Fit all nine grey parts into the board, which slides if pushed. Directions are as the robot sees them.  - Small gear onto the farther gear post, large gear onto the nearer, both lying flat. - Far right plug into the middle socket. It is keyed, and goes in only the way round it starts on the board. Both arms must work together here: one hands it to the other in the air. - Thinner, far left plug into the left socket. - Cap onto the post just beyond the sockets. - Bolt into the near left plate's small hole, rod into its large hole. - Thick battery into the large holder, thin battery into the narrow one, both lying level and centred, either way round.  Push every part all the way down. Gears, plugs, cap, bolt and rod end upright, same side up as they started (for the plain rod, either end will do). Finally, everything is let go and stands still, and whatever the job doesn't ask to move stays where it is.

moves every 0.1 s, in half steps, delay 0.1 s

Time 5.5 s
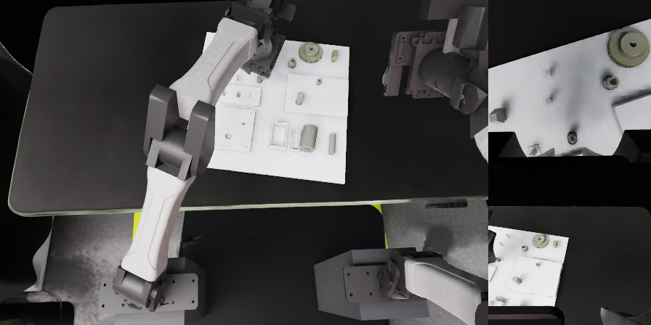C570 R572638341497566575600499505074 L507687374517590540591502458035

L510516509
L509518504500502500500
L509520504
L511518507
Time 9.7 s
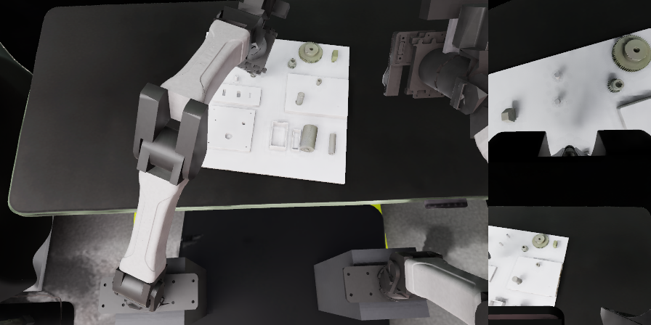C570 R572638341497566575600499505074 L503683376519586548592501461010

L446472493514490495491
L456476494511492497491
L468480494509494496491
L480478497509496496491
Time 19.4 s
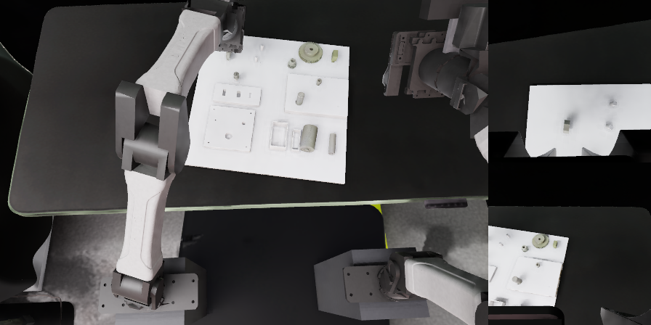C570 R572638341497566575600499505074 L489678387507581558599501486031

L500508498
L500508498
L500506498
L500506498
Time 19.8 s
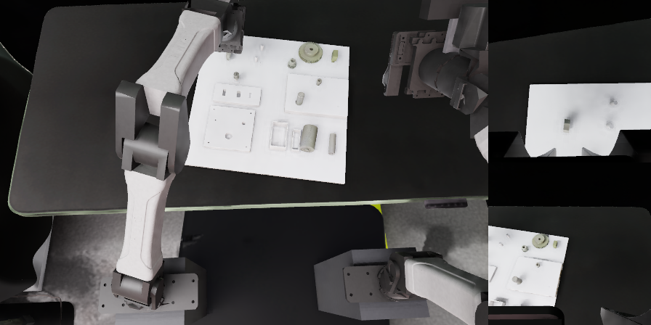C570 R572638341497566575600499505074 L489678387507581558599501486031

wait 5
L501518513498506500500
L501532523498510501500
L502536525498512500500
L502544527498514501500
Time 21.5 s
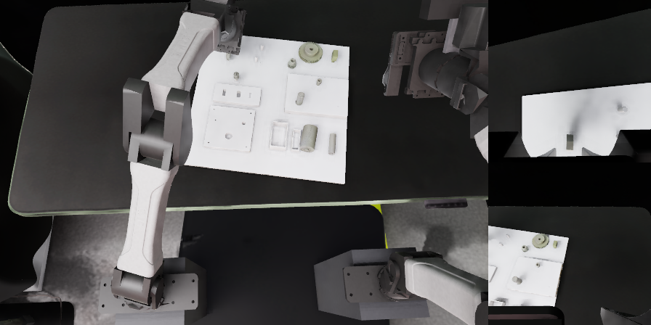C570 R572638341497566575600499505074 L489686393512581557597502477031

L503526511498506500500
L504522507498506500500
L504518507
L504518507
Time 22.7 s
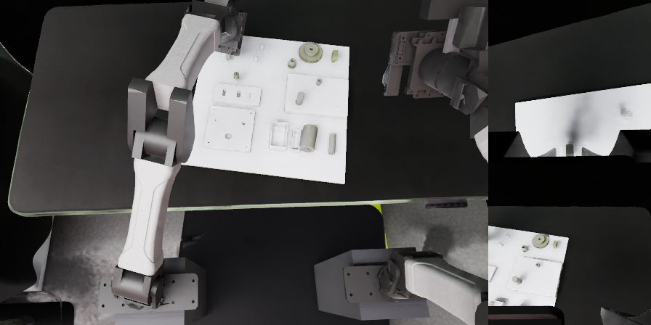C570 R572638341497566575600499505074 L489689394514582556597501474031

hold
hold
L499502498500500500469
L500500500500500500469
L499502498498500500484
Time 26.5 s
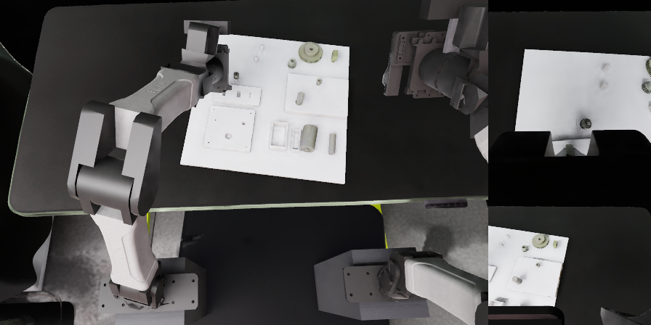C570 R572638341497566575600499505074 L486686369522571567598486483007

L499490498
L500486500
L500486500
L500486500
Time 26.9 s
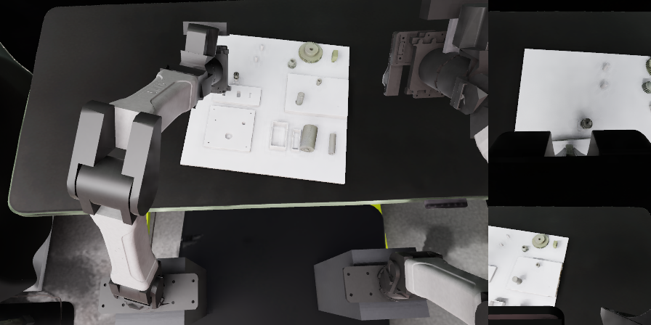C570 R572638341497566575600499505074 L486686369522571566597485483007

L500486500
L500486500
L502486500
L501484502
L501486502
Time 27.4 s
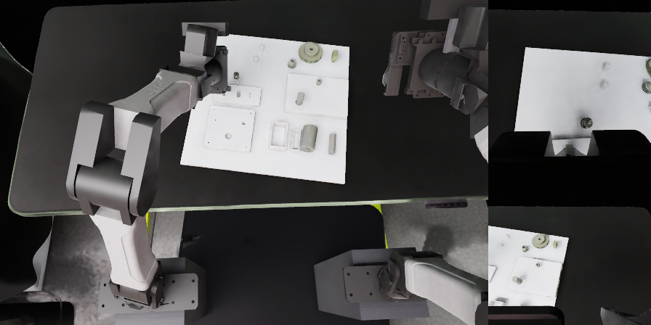C570 R572638341497566575600499505074 L486685369523571567597484484007

L501492502
hold
hold
hold
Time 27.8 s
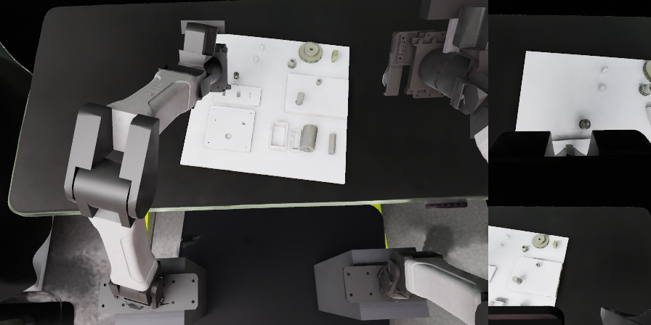C570 R572638341497566575600499505074 L486684369523570567597484484007

L504504499
L509510498
L509512496
L506518493
L502522492
L500522492
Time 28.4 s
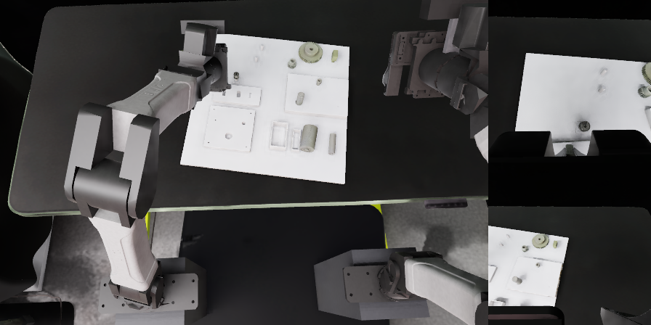C570 R572638341497566575600499505074 L486684370523569568597483484007

L500522492
L500522490
L500520492
L500518492
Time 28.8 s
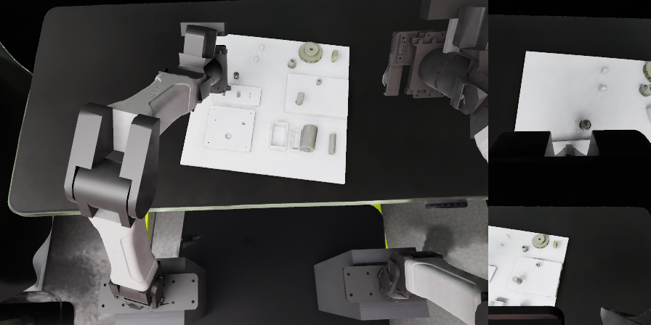C570 R572638341497566575600499505074 L486685369523569568597483484007

L498516491
L497514489
L497512489
L497510489
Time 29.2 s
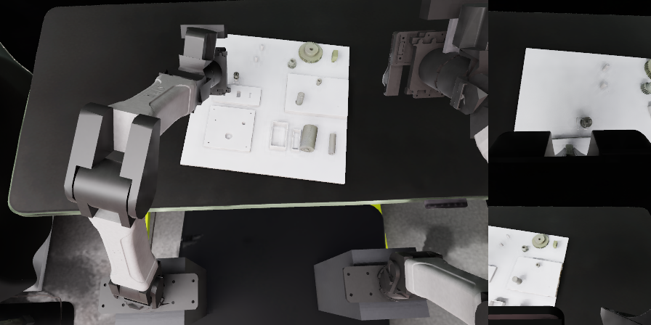C570 R572638341497566575600499505074 L486687368523570568597483484007

L497506489
L497506489
L497506489
L494506490
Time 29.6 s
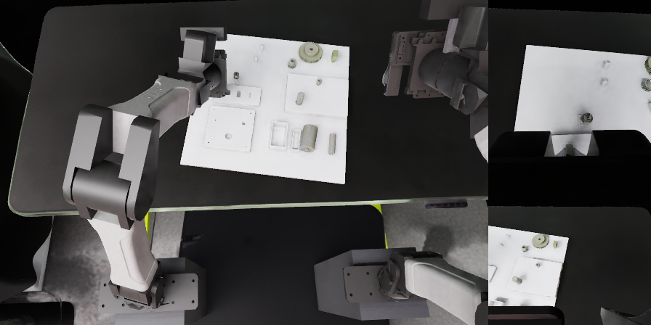C570 R572638341497566575600499505074 L486687367523570568597483484007

L494506490
L492506490
L493506494
L493508494
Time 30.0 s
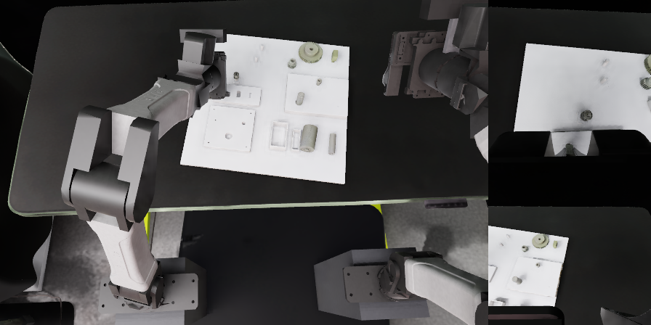C570 R572638341497566575600499505074 L486687366523570568597483484007

L495512497
L494514499
L495514497
L495514497
L495514497
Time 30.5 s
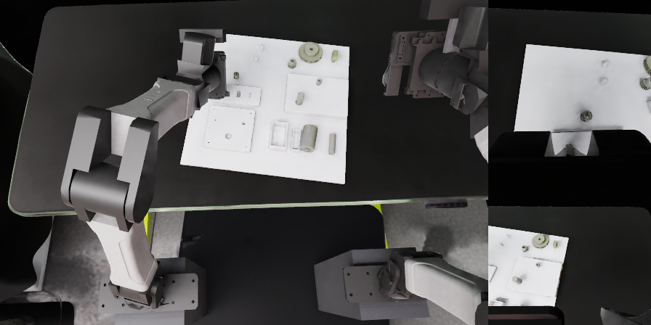C570 R572638341497566575600499505074 L486687366524569568597483484007

L495514497
L495514497
L495514497
L495514497
L495512497
L497512497
L497512497
L497512497
L497510497
L497510497
L497510497
L497510497
L499510498
L497510497
L497508497
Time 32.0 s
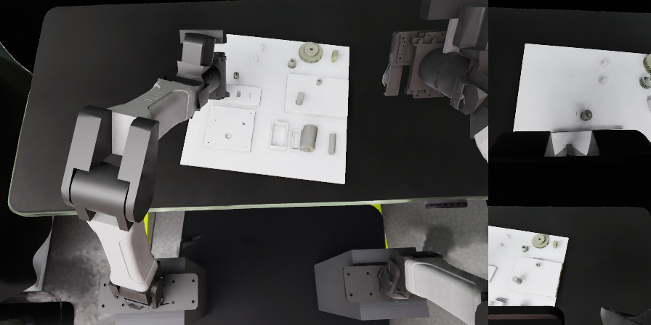C570 R572638341497566575600499505074 L486688366524569568597483483007

L497506497
L497506497
L497506497
L497504497
L497504497
L499504498
L499504498
L500506500497498505494
L504508501494498509494
L503506503491496512494
L505504505492496517494
L505506505491496518494
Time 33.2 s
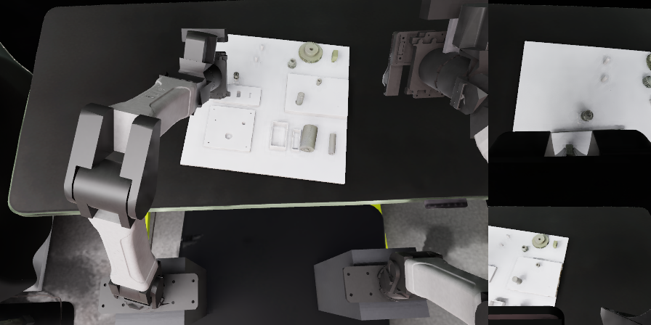C570 R572638341497566575600499505074 L486688367522573565598485484007

L502504507493498519494
L502504507493498519494
L503502505494500517494
L505500505494500517494
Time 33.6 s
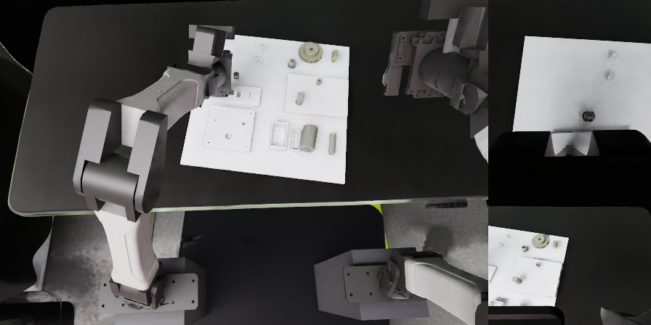C570 R572638341497566575600499505074 L486689367515577561599491486007

L505500505496500516494
L505500505497500514494
L503500505499500512494
L505498505500500508494
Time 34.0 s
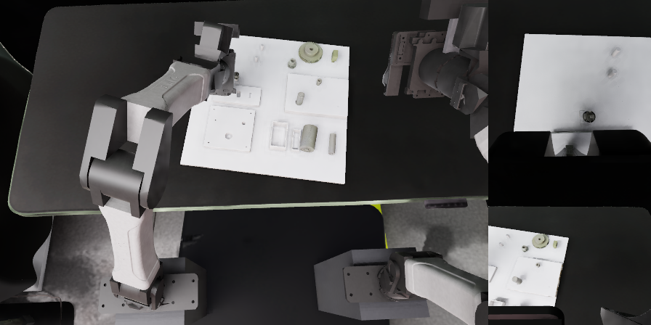C570 R572638341497566575600499505074 L486689367511580559599496487007

L505496505501500506494
L505496505
L505496505
L505496505
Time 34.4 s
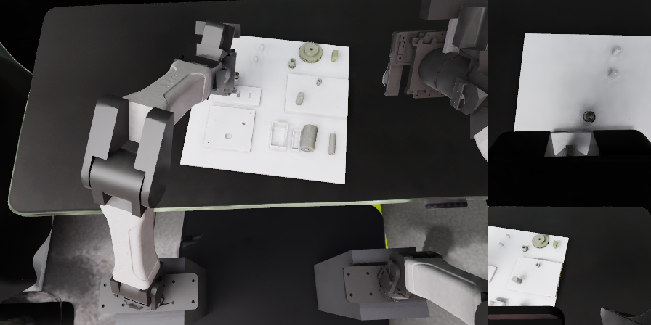C570 R572638341497566575600499505074 L486689367511580559599496487007

L505496505
L503496505
L503496503
L503496503
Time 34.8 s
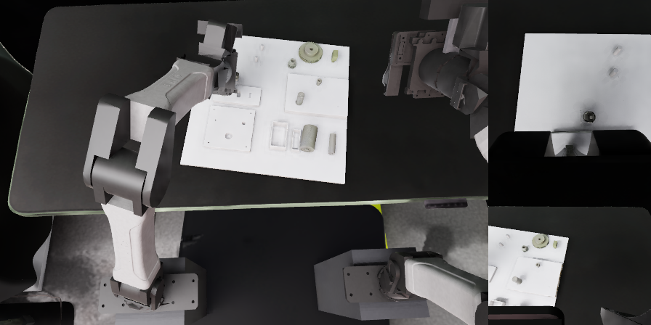C570 R572638341497566575600499505074 L486690367509581558599499487007

L501496502
L501496502
L502496500
L502496500
L502496500
L502498500
L502498500
L502498500
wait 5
R483514496496502501500 L502498500500502500520
R467528492489502502500 L502496500500500500520
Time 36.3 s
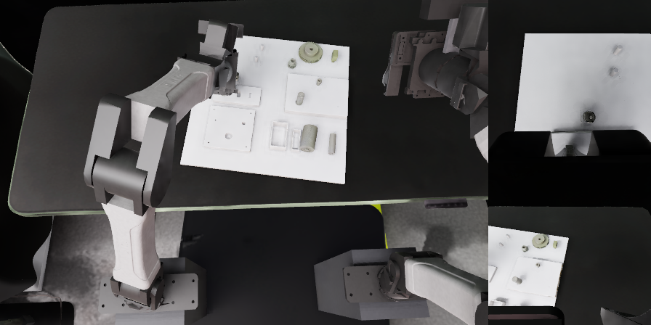C570 R571638341497566575600499505074 L486690367508581558599499487008

R450548486479506501500 L502496500500500500517
R441568480468510503500 L505492503
R456564485471510501500 L505490505
R459558490469514501500 L505478503
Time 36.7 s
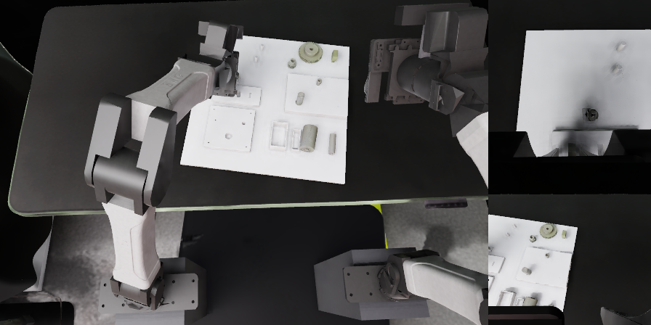C570 R562646338497575566600500505074 L486690366507582557599501487025

R453554489467516502500 L506466501
R456542495473514502500 L506462501
R451538498472514504500 L501434496505500495500
R448538496468516503500 L498406489507500496500
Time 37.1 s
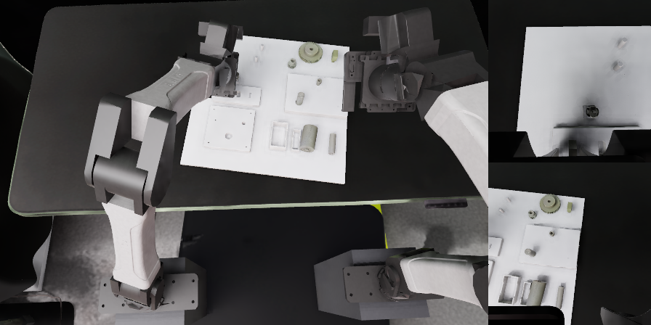C570 R556655334500586551600500499074 L485690364506584555599502487025

R453530499476514505500 L501402496512500495500
R447540497474514504500 L497392497520498493500
R444542493470514503500 L491394486520496493500
R449534498476510505500 L489414479516496494500
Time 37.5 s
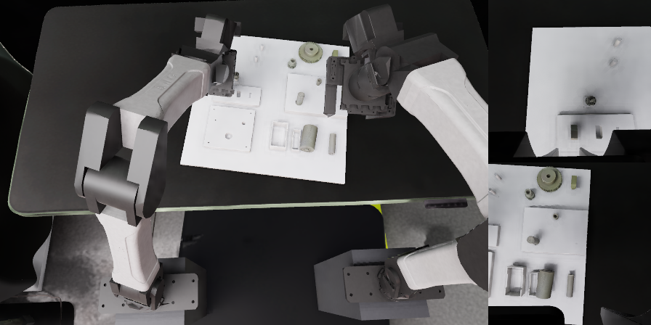C570 R548661332503594535600500493074 L484680361506582556599501487025

R446544495476510505500 L478430462512494495500
R440546492474512506500 L469442449511492497500
R448536496480508505500 L471454458509492498500
R454540495484506506500 L468452455513490497500
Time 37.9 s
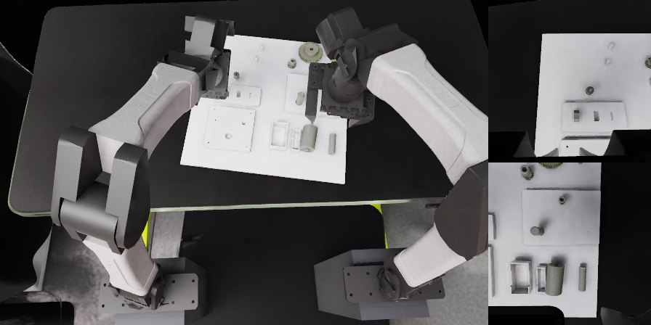C570 R541669331504597522599498489074 L481674354506580559599502488025

R464540497488506505500 L462454445513486497500
R469532501491504504500 L468462453511488497500
R475524502493502502500 L467454457515486496500
R483512502 L463454448515486496500
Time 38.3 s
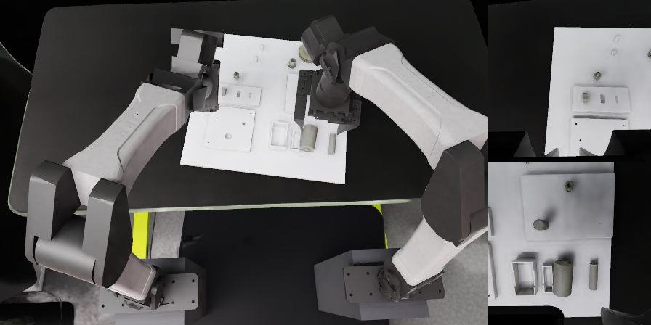C570 R538673330504598517599498486074 L476670346503579562600502492025

R487506503 L464456446515486496500
R487506503 L463446450515486496500
R487506503 L463446448515488496500
R489504503 L467454451511488497500
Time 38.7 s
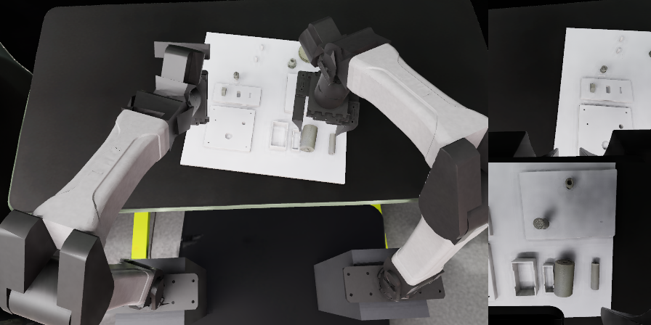C570 R538674330504599517599498486074 L470665336500575566600502496025

R491502504 L472458456511490497500
R495500505 L476466463509490496500
L475472465507492498500
L480474473507492498500
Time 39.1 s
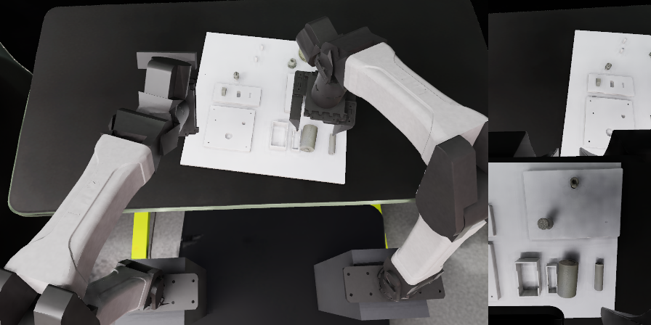C570 R537674330503599517599499486074 L467660330498573568600503499025

L484480480505494497500
L488484481505494497500
L486488480505494497500
L487488478505496495500
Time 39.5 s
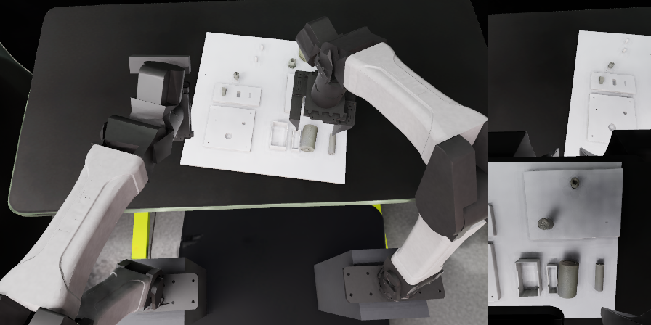C570 R537674331503599516599499486074 L465659328497573568600503501025

L487486478505496495500
L489486479505496495500
L492488482505498497500
L495490488
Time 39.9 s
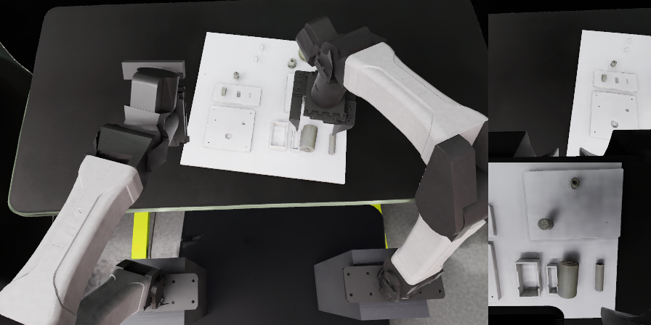C570 R536674331503599516599499486074 L463658325497572569600503502025

L496492491
L496492493
L496492493
L496492493
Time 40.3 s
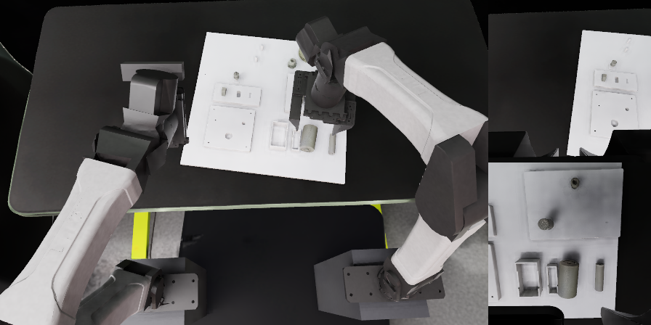C570 R536674331503599517599499486074 L463658325497572569600503502025

L499494496
L501498496
hold
hold
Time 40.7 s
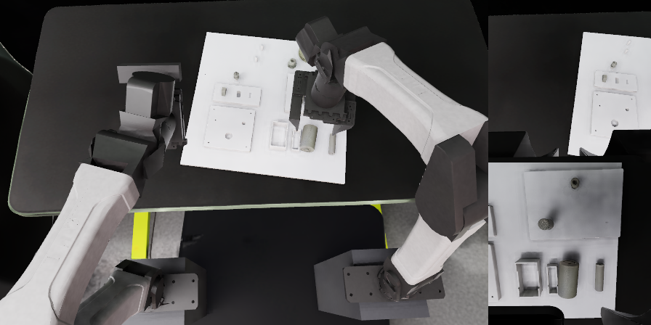C570 R536674331503599517599499486074 L463657324497571570600502502025

hold
hold
R500518502500502500471
R501536506500504500471
R503554503498508500485
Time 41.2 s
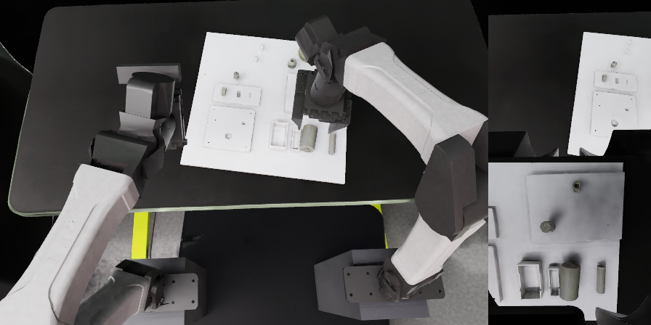C570 R535675333501598520599502486039 L463657324497571570600502503025

R511564490492510498506
R515564481488510497500
R514556483488508497500
R512546482490508498500
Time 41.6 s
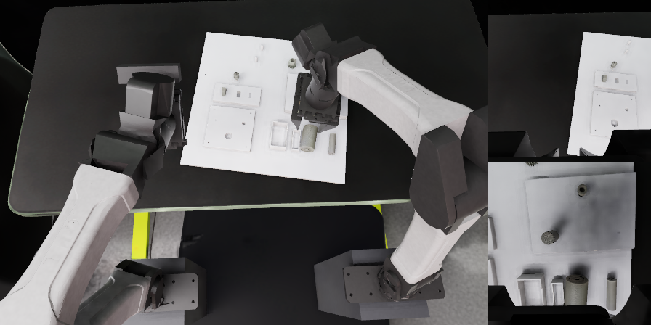C570 R534682335501598520598502483045 L463657324497571570600502503025

R512540482491508496500
R515538481491506496500
R514532483491506496500
R517532481491504496500
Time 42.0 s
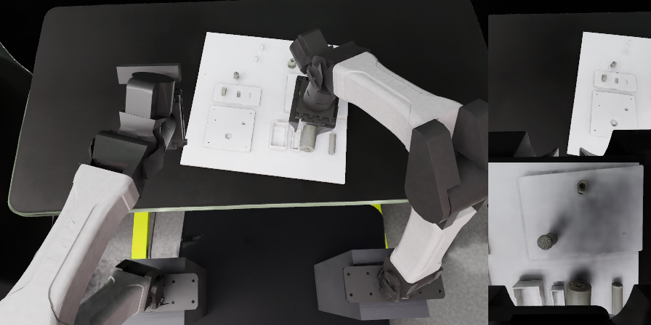C570 R534686335502598519598502481045 L463657324497571570600501503025

R516532483492504498500
R516534483492504498500
R517532479491504496500
R517530479491504496500
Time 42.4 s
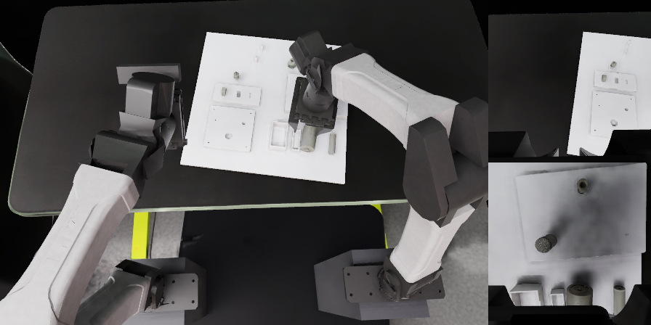C570 R534687336502598520598502480045 L463657324497571570600501503025

R515528479491504496500
R516522477490504498500
R515520479492504498500
R515520479492504498500
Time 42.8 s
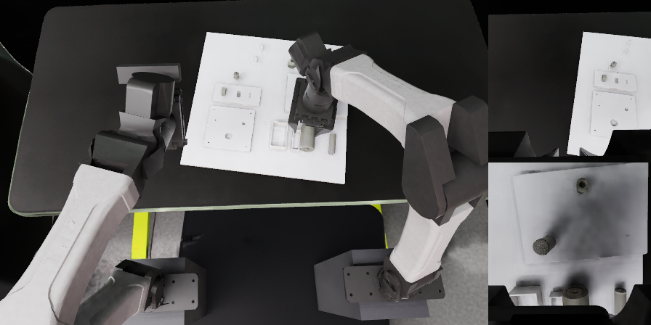C570 R534689335502598519598502480045 L463657324497571570600501503025

R512514482492502498500
R508506494
R505502497
R503502497
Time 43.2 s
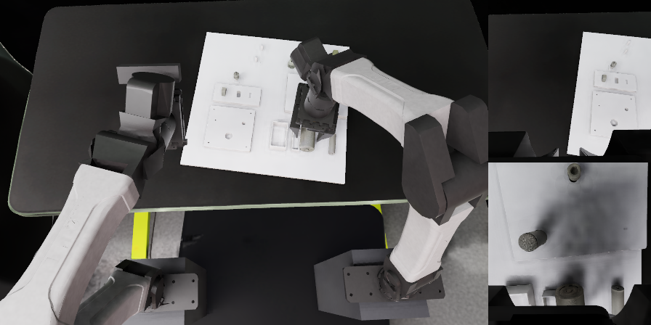C570 R535690334503599517598501479045 L463657324497571570600501503025

R503502497
R503502497
R503502497
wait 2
R500500498500500500460
R500500500500500500460
R500500500500500500468
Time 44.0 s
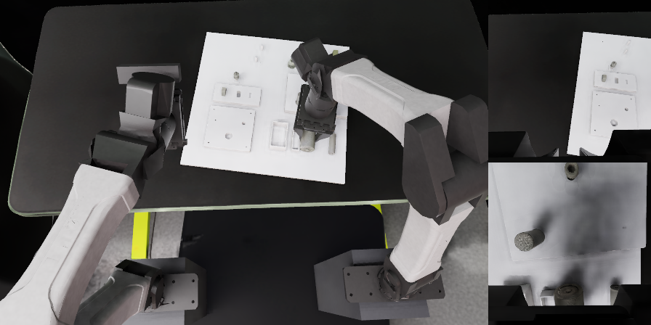C570 R536690333503599516598501478030 L463657324497571570600501503025

R500498500500500500470
R500498500500500500470
R500500500500500500470
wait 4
R500482500
R500466500
R486446507
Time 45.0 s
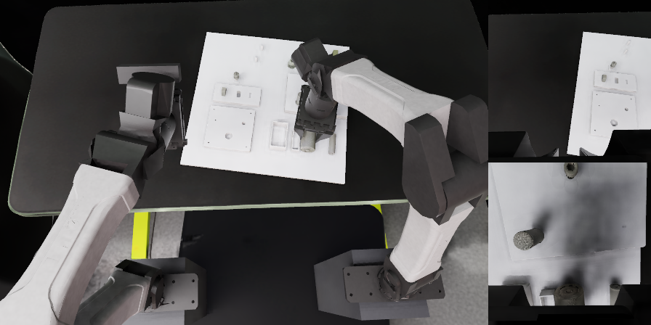C570 R537690331505599512598498479030 L463657324497571570600501503025

R470428524507498504490
R438434534506494508490
R425454531502490509490
R419478521496488509490
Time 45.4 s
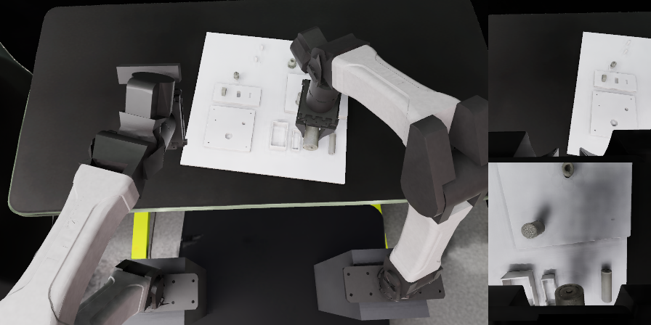C570 R533682333505599510598497480030 L463657324497571570600501503025

R439490514496492507490
R447490514498494508490
R451486515502496509490
R449486516502494509490
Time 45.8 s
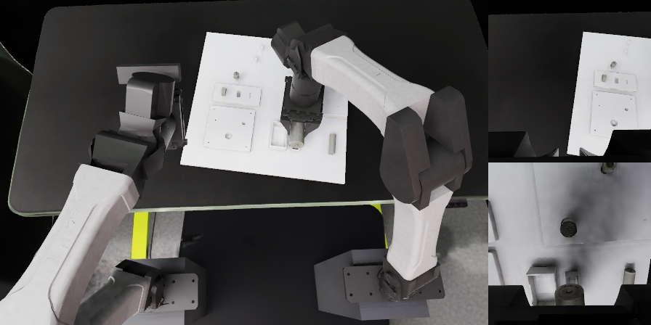C570 R526683333503600504599497484030 L463657324497571570600501503025

R452486513502494507490
R456488512502496507490
R462492511503496505490
R467496510503498505490
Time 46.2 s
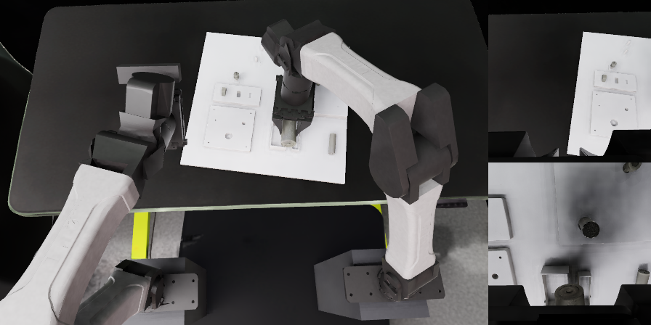C570 R523683333502600502599498486030 L463657324497571570600501503025

R469500511505498505490
R469500511505498505490
R473496510505498505490
R475492510505498505490
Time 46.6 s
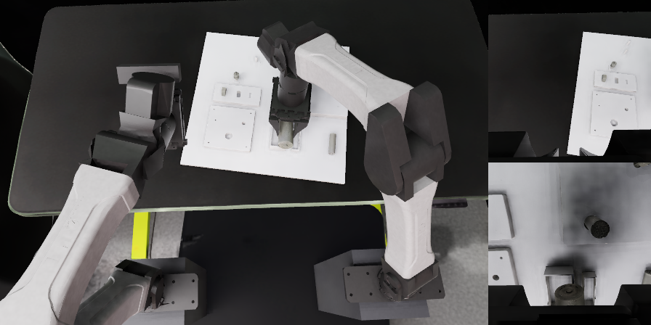C570 R521685333503600500599497486030 L463657324497571570600501503025

R477492511507498506490
R477492511507498506490
R479490511507498504490
R479490511507498504490
R481490512505498503490
R487494509
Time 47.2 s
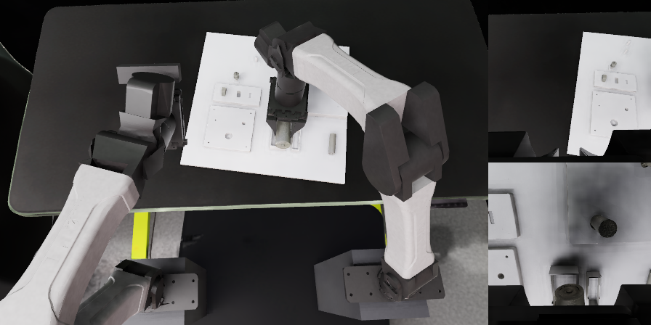C570 R519684334501600501599499487030 L463657324497571570600501503025

R494498507
hold
hold
hold
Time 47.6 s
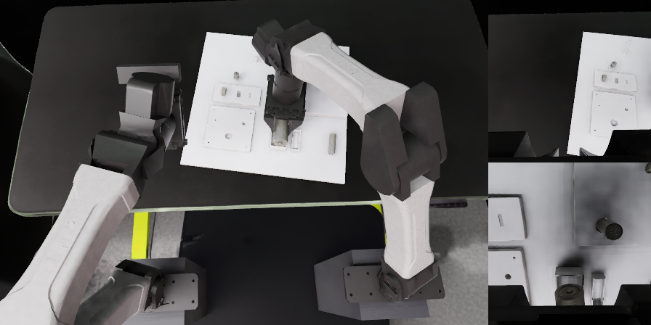C570 R519684334501600502599499487030 L463657324497571570600501503025

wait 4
R500504500
R500510500
R500514500
R502514499
R506512499
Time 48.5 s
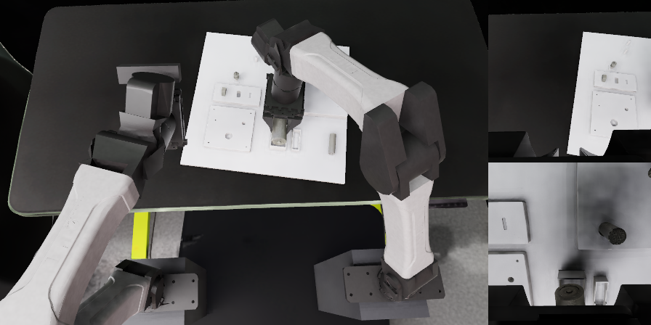C570 R518685336500600504599501487030 L463657324497571570600501503025

R508512502
R509510506
R508504510
R508500510
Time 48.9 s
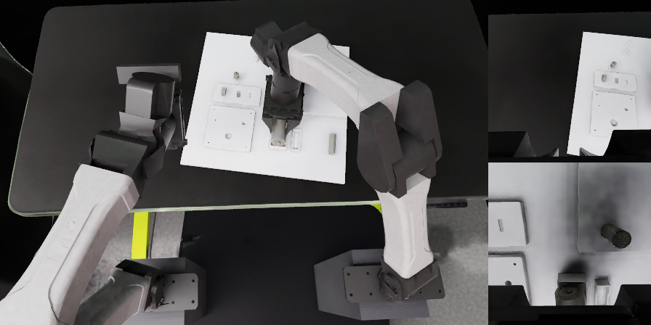C570 R518686336501600502599499487030 L463657324497571570600501503025

R508500510
R508502508
R509504506
R509506504501500502490
